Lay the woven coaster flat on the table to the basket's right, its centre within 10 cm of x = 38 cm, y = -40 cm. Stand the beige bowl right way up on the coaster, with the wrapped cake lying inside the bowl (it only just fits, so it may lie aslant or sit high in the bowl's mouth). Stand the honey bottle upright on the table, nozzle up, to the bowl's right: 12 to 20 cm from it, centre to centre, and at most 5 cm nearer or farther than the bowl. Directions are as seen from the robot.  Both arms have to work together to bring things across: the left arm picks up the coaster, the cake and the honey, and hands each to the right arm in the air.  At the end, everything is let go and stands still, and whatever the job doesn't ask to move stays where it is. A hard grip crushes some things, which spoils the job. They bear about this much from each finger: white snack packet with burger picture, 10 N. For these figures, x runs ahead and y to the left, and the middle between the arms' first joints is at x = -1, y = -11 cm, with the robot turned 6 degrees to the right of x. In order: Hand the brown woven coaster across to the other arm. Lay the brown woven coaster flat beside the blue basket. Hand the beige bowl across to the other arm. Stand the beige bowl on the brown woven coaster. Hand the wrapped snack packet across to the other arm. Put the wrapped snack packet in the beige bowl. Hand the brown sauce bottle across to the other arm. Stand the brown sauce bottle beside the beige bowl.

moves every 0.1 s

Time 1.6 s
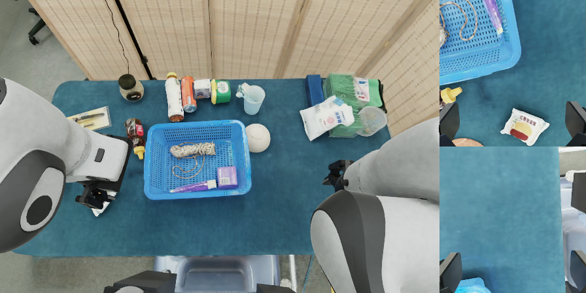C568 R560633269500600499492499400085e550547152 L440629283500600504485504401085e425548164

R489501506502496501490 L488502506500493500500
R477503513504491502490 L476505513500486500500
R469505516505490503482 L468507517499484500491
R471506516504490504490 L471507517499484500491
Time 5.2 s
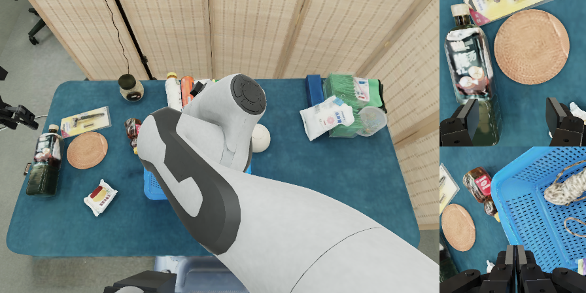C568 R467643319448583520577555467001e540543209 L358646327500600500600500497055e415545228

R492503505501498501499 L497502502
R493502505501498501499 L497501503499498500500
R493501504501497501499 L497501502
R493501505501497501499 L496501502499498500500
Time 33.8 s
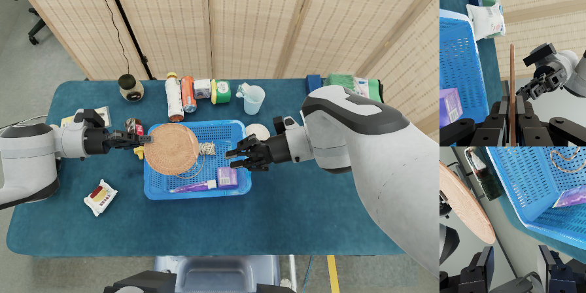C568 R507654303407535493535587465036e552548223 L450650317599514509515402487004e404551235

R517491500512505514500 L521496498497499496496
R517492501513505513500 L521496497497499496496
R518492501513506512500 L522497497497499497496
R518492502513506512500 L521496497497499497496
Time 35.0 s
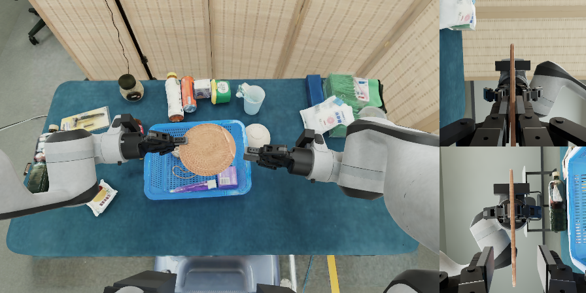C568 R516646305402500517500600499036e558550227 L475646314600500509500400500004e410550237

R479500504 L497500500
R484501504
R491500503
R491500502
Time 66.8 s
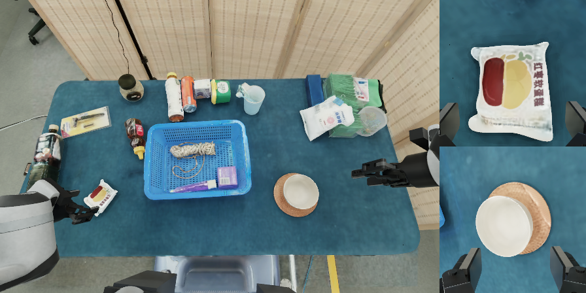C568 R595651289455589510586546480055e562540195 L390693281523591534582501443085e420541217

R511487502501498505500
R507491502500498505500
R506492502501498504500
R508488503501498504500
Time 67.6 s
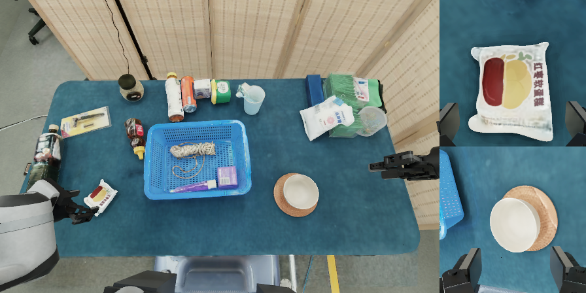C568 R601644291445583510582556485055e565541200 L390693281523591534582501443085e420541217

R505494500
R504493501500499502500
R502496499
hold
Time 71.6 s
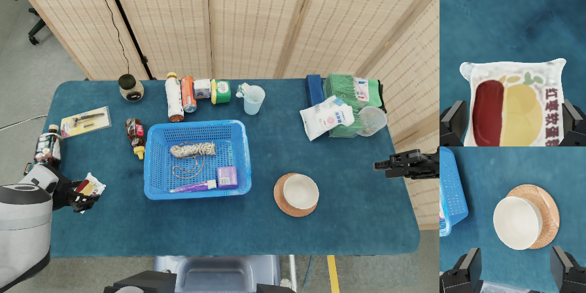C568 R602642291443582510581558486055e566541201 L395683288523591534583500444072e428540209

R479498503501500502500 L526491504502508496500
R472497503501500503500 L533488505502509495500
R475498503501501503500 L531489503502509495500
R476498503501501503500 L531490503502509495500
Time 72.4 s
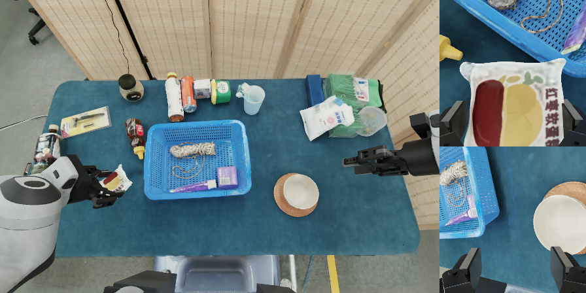C568 R581640293437577511576564487055e562540195 L421674292545584530564493423072e435539201

R474498503501500504500 L532489505502509495500
R474498504501500503500 L532489505502509495500
R474498504501501502500 L531489505502509495500
R474498503501501502500 L531489505502509495500
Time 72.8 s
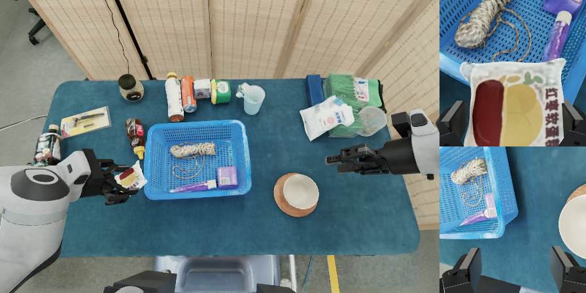C568 R570639294434574511573567487055e560540192 L435669294555579526552492415072e436539199

R474497503501501503500 L531489506502509494500
R474498504501500503500 L531489505502509494500
R474498504501500503500 L531490505502509495500
R474498504501501503500 L532491505502509495500
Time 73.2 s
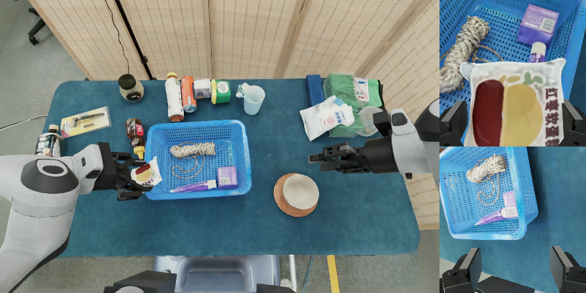C568 R557638295430571512570571488055e559539189 L450663296566573519537491407072e436539199

R475497504501501503500 L533490506502509495500
R474498504501501503500 L531490506502509495500
R474497504 L531490506502509495500
R474498504501500502500 L531490505502509494500
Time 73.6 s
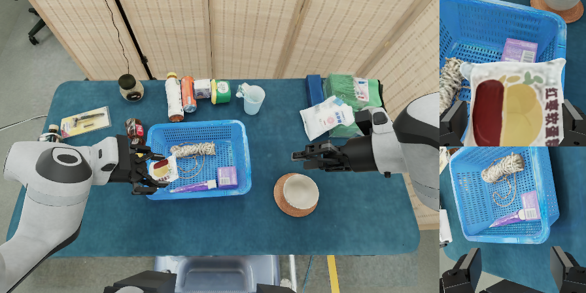C568 R548637296428568513567573489055e557539188 L462659297572568513525492403072e435539201

R474497503501500503500 L531490506502509494500
R475498504500501504500 L531490506502509495500
R475498504501501503500 L532490506502510495500
R473498504501500502500 L532490505501510495500
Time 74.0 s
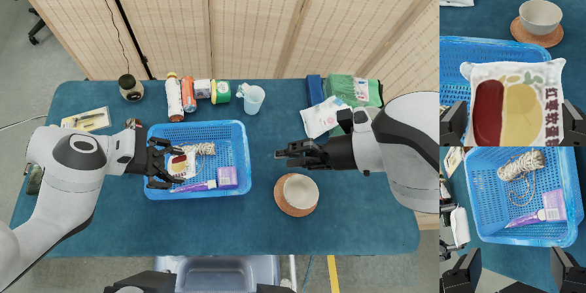C568 R537636297425565513564576489055e557539187 L476655299579562504510494401072e435539205

R473498503501501502500 L531491506501509495500
R475498504501501503500 L530491507502509495500
R476498504501501503500 L531490506502509495500
R486498503 L517494504501505497500
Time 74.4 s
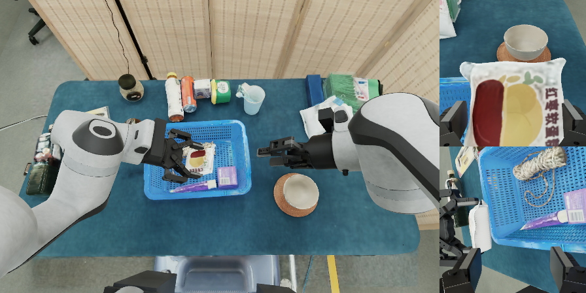C568 R527635298423562514561578489055e556539186 L488651301583556495497497400072e434540211

R487499503500500501500 L515495504501504497500
R487498502501500502500 L516495502501505497500
R483498502 L521494503500506497500
R490500502 L511498504500503499500
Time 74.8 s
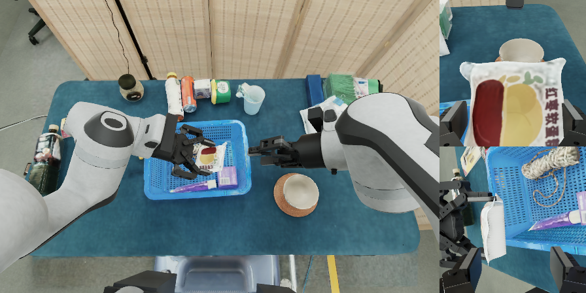C568 R521635299422561514560579490055e555539186 L495648302584553491490498401072e434540214

R494499502500501501500 L506499502500502499500
R494499502 L507498501500503498500
R492499502 L510497501500503498500
R492500502500500501500 L508498503500502499500
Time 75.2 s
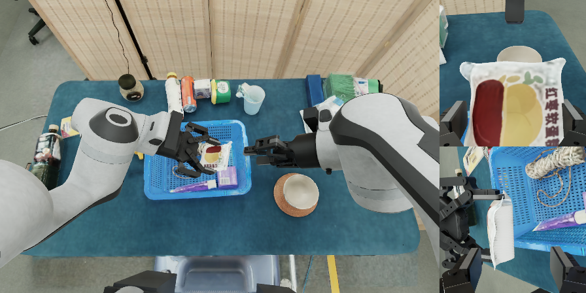C568 R519635299421560514559580490055e555539186 L498647302585551488486499401072e434541216

R494499502 L506499502500502499500
R495500502 L507499502500502499500
R494500502501500501500 L507499502500503499500
R494500503 L505499502
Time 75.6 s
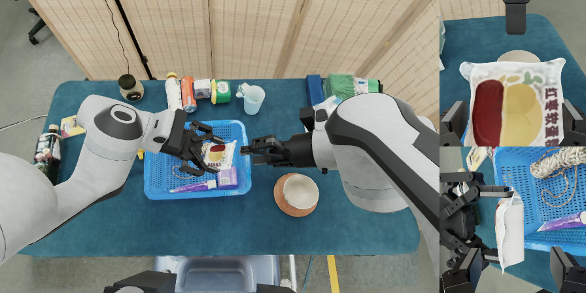C568 R516634299421559514558581490055e555539186 L501646302585550486484500401072e434541218

R497501502 L503499501
R499501502
hold
R500501502
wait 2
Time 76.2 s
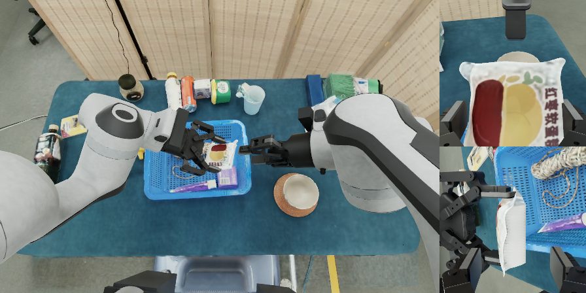C568 R516635299420559514558581490055e554539187 L501646302585550485483500401072e434541218

hold
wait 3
R489506502
R479513504
R474518505
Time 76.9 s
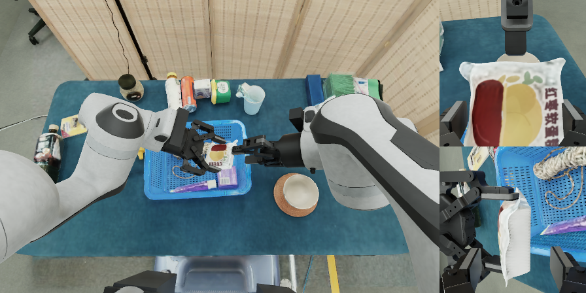C568 R510638300420559514558581490055e554539189 L501646303585550485483500401072e434541218

R477516504
R482511504
R483510503
R490507502500500500479
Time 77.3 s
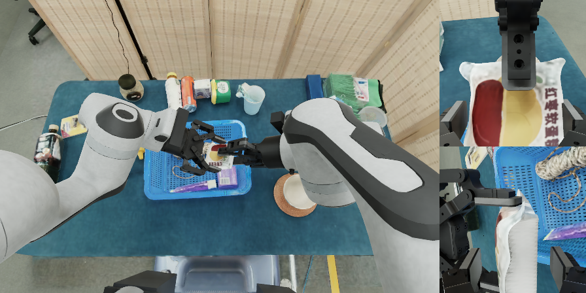C568 R503643302420559514558581490053e552539194 L501646303585550485483500401072e434541218

R497502501500500500479
R502498501500500501482
R501499500500500500491
hold
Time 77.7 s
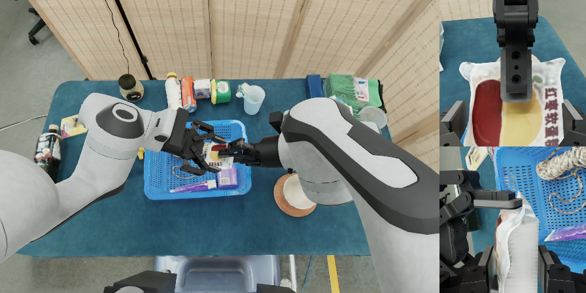C568 R503643302420559514558581490034e552539195 L501646303585550485483500401072e434541218

hold
hold
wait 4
R500499499500500500492
R500499499500500500492
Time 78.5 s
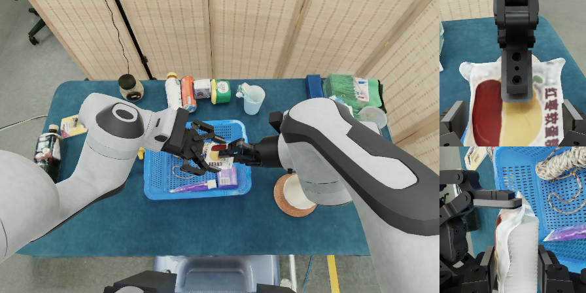C568 R503643302420559514558581490029e552539195 L501646303585550485483500401072e434541218

R500500500500500500495
hold
hold
hold
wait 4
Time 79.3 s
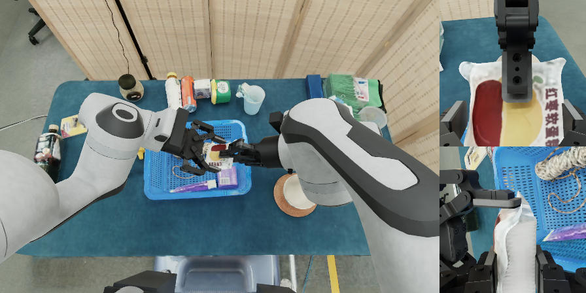C568 R503643302420559514558581490026e552539195 L501646303585550485483500401072e434541218

L500500500501500500513
L500500500501500500513
L500500500500500500509
hold
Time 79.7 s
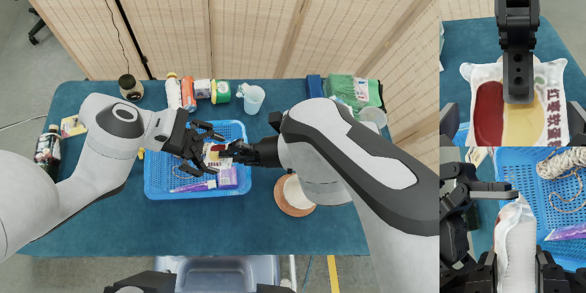C568 R502643302420559514558581490026e552539195 L501646303585550485483500401085e433541218

hold
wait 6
L487493502
L475486504
L467484506501501501500
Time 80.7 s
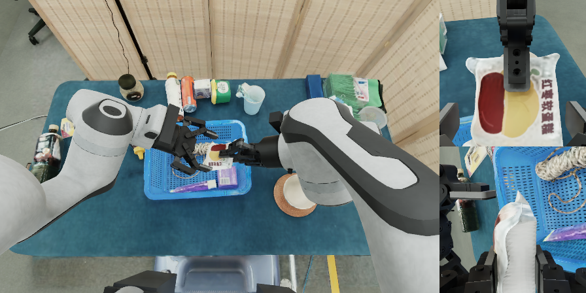C568 R503643302420559514558581490026e552539195 L495643304585550486483501401085e433541217

L469488506501502502500
R513506497 L474499509503505504500
R526511495 L473505512504507505500
R534515492499500499500 L473512515505509507500
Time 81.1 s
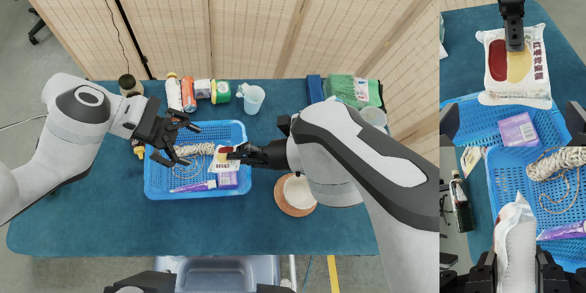C568 R510646301421559515558581490026e553539195 L483642308581556482475505403085e431541218

R532514493 L473516515507510508500
R529513493499499498500 L474517516507510509500
R530514493 L474517516507510509500
R532514493 L473518517507511509500
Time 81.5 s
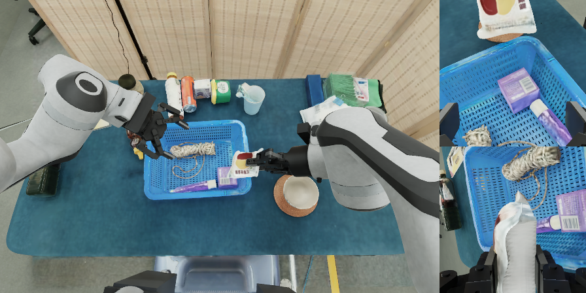C568 R523652298422561514560579489026e555540197 L472649314570568478460511409085e428543226

R530514492500500499500 L473517517507510509500
R530514492 L473517516507510509500
R530513492500499498500 L473517516507510508500
R531514493 L473517516507510508500
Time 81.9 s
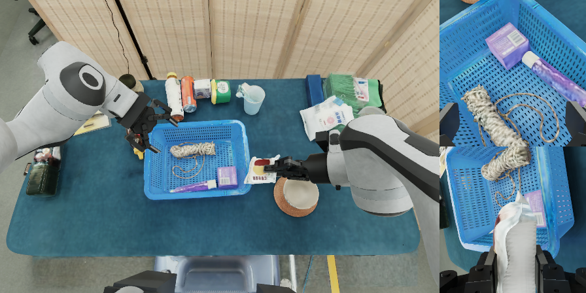C568 R535658296423562514562578490026e558540200 L460656320557579476445514418085e426546232

R531514494499499499500 L473518517507510509500
R530513494 L474517517508510509500
R530513494499500498500 L475517517508510509500
R530513493 L473517516507510509500
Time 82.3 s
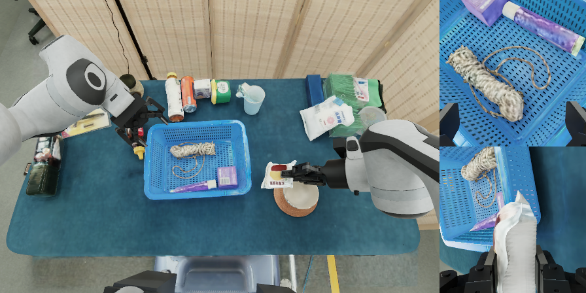C568 R548664293424564514563577489026e560542205 L449664327542588478432515429085e424548237

R530514493 L473517516507510509500
R531514494500499499500 L474517517507510509500
R532514494 L474518517507510509500
R530513493499499499500 L473517517507510509500
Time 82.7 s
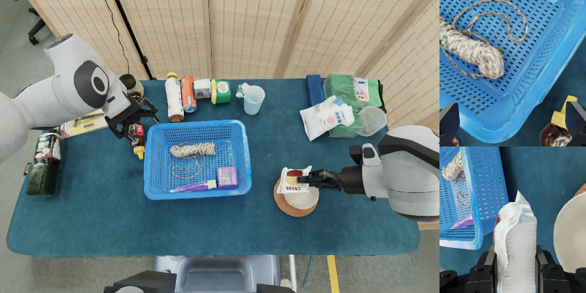C568 R561670291426565514564576489026e564543211 L437671334527595482420512442085e423551241

R530513493 L473516518508510508500
R528515494499499499500 L474515517508510508500
R524516495 L476514516507509508500
R513519497500500499500 L479513513506508508500
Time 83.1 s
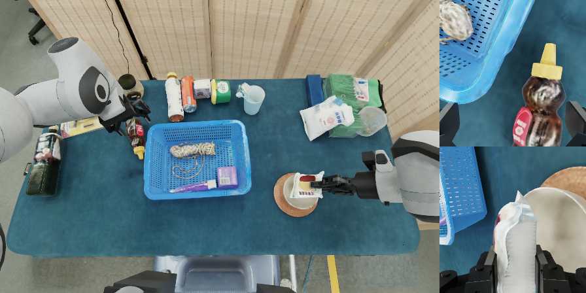C568 R572677288426566513565575489026e568546217 L427677340514598490411508455085e422553245

R506522498 L482511512505507506500
R500523500 L485510510505506505500
R497522501 L485509510504505505500
R497517502 L488508508503504504500
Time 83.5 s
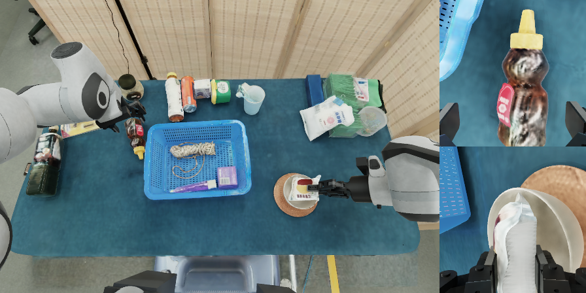C568 R572686288426566513565575488026e570550224 L420680344506600495407504463085e421554247

R499514501 L492507507503504503500
R499505501500500499509 L493507507503503503500
R498498501500500499509 L492507505503503503500
R496494501500500500515 L492507505502503503500
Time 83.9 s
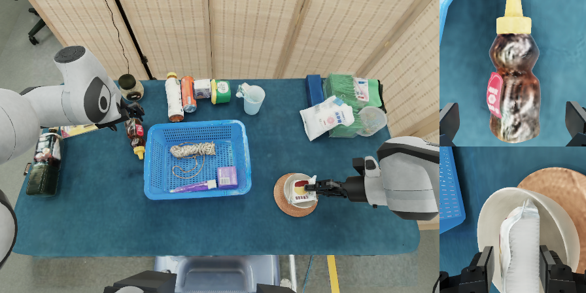C568 R571688289427567513566575489036e570551225 L417683346502600498405501468085e421555248

R496495499499500500509 L492506506502503503500
R507490497499500500507 L496504504
R516483496 L499502503
R521473495
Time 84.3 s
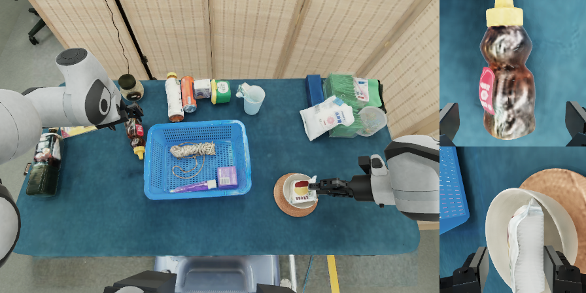C568 R575683288427567513566574488044e570549222 L415685347500600499405500470085e421556249

R518471495
R509471497
R503474498
R500477498
